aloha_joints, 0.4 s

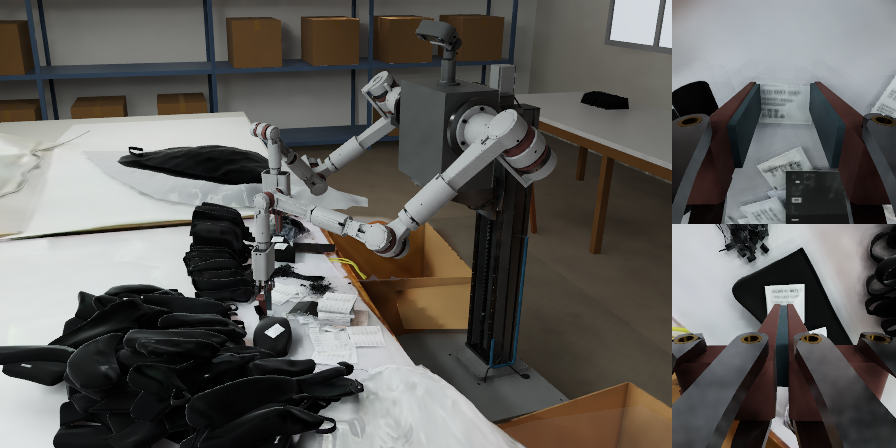R joints 138 -70 -110 -97 39 138 -24, 412 -323 119, -5 -5 -100, 79 -61 0, 0. L joints -132 -105 149 -60 -28 95 -26, 553 29 14, 0 1 -100, -52 -85 -1, 34. Camera 946 1676 884, -32 -88 -34, -94 34 0
[-2.307, -1.828, 2.594, -1.050, -0.491, 1.659, -0.459, 0.43, 2.416, -1.218, -1.921, -1.688, 0.680, 2.400, -0.414, 0.00]

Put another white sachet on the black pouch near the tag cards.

[-2.348, -1.823, 2.572, -1.152, -0.520, 1.770, -0.494, 0.24, 2.416, -1.218, -1.921, -1.688, 0.680, 2.400, -0.414, 0.00]
